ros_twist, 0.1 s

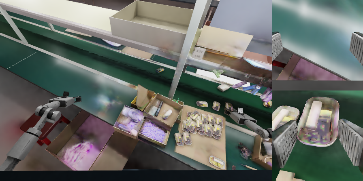R 569 -707 43, 80 -16 -58, -19 -98 1, 50. L 606 433 161, 74 0 -67, -3 -100 -3, 81. Base. Camera 60 0 889, 64 0 -77, 0 -100 0

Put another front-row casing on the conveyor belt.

right_twist: {linear: {x: -0.004, y: 0.004, z: -0.062}, angular: {x: 0.00, y: 0.00, z: 0.00}}
right_gripper: {position: 0.038}
left_twist: {linear: {x: 0.000, y: 0.000, z: 0.000}, angular: {x: 0.00, y: 0.00, z: 0.00}}
left_gripper: {position: 0.081}
cmd_vel: {linear: {x: 0.001, y: 0.000}, angular: {z: -0.01}}
